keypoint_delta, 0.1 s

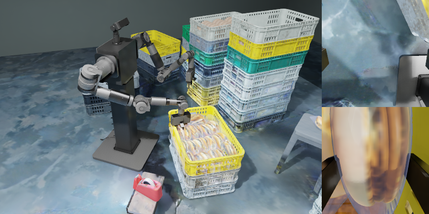R 154 1260 1519, 0 100 4, -95 1 -31, 46. L 263 1072 1913, 2 100 -4, -35 -3 -94, 80. Camera 1618, 0 56 83, 100 0 0

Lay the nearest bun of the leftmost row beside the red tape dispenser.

R500501499496500497504499500 L500500500499500500499500500
